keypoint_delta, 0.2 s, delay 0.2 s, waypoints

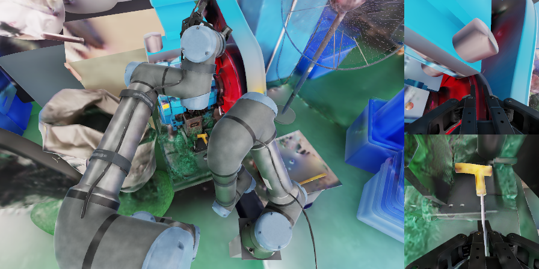R 62 1025 535, -23 78 58, 93 -1 38, 5. L 69 456 660, 24 56 79, 59 -73 34, 12. Camera 1055, 1 84 54, 100 -1 0

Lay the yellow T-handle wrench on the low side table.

R508488494505500502495500498 L501499501496505498501498501
